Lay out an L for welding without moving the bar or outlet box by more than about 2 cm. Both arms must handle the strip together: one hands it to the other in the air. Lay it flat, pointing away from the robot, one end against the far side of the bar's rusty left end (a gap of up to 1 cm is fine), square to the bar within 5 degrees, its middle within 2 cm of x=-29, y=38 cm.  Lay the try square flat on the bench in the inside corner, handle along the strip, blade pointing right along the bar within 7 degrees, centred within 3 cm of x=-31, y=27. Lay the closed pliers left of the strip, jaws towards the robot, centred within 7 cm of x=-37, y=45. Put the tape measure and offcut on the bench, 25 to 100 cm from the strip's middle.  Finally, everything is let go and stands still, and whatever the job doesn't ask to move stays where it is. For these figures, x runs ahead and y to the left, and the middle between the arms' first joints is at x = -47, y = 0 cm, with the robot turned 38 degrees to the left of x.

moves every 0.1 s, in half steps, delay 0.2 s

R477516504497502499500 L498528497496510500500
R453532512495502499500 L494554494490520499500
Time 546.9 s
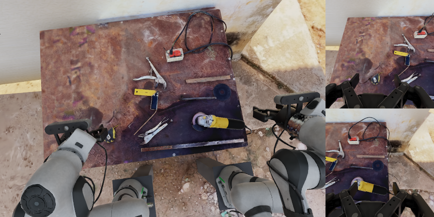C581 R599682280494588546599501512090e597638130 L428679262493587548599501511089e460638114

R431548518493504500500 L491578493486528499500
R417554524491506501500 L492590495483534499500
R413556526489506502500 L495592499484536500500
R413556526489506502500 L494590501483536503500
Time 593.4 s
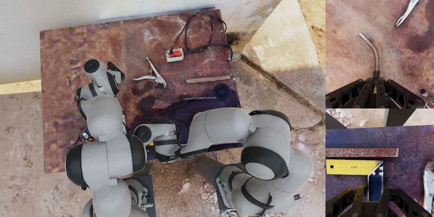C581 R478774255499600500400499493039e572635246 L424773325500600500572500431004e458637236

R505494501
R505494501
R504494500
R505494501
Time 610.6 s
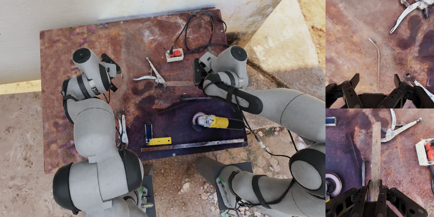C581 R544748325473596499500501600023e604621233 L424749325500600499572500430088e457627225

R409478473502516496490
R409478473502516499490
R411478476503514498490
R418480479503514498490
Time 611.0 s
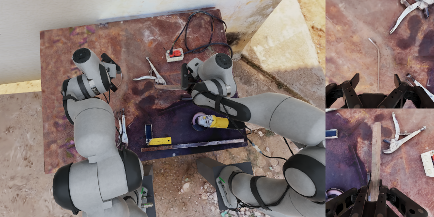C581 R530747318473596500505502600023e598620232 L424749325500600499572500430088e457627225

R439480488503512498490
R451482492503510498490
R461482498505510497490
R463484501505510497490
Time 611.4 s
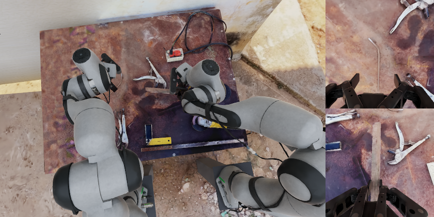C581 R517747312473596500509503600023e594620232 L424749325500600499572500430088e457627225

R467484503505508497490
R473484505504508495490
R477484509506506494490
R481484511506506494490
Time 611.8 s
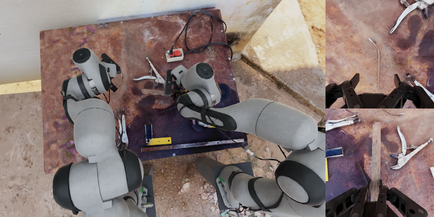C581 R512747310472596500511503599023e592620232 L424749325500600499572500430088e457627225

R482484513507506496490
R481482516507506496490
R481482516507506496490
R487484517506506494490
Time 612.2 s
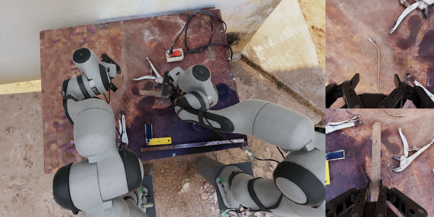C581 R508747308472596501513503599023e591620232 L424749325500600499572500430088e457627225

R491484517506504494490
R493484520507504496490
R497482523507504496490
R497482523505504497490
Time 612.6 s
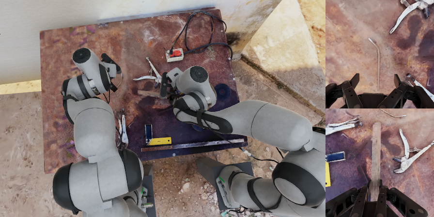C581 R507747307473596501513503599023e590620232 L424749325500600499572500430088e457627225

R497482523505504497490
R495484519505504497490
R497486514
R497492507
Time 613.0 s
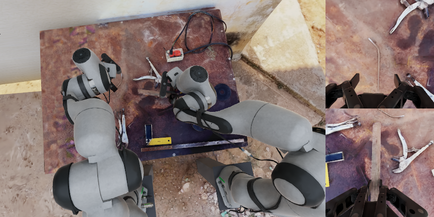C581 R507746309473596502515501599023e590620231 L424749325500600499572500430088e457627225

hold
hold
R503504498
R503504498
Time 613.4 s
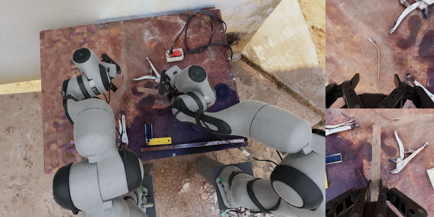C581 R506744311474596505516499599023e589620230 L424749325500600499572500430088e457627225

R502504496
R500504496
hold
hold
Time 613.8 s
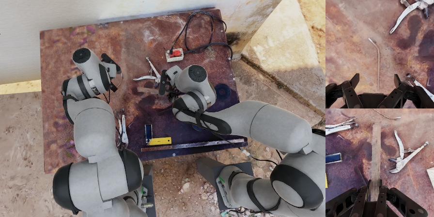C581 R507745310474597504516500599023e589620230 L424749325500600499572500430088e457627225

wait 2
L504454500500496500500
L508410498499492503500
L524396493498476504500
L536400486492460507500
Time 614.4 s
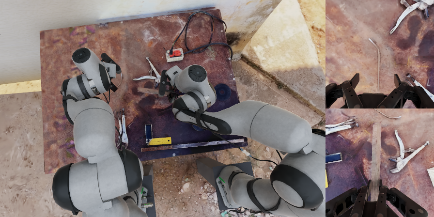C581 R507745310475597504516500599023e589620230 L424747326501600500572500431088e457625223

L545432482489452509500
L545464482487448510500
L542486484486446511495
L536496486485446514495
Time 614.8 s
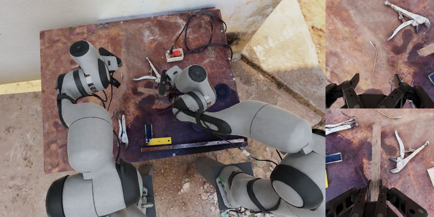C581 R507745310475597504516500599023e589620230 L431735325502600499583498445088e457622218

L532496488485444514493
L532494490485444514500
L531494493485444514500
L532496495484446512500
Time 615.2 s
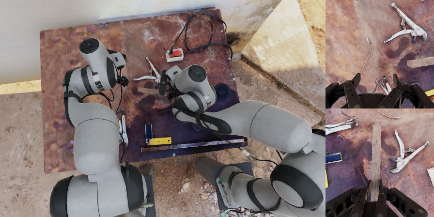C581 R507745310475597504516500599023e589620230 L440734322502600494595496470083e459621217

L534498498484446512500
L536502502483444510500
L540504504484444508495
L541506506485442507495e522522529
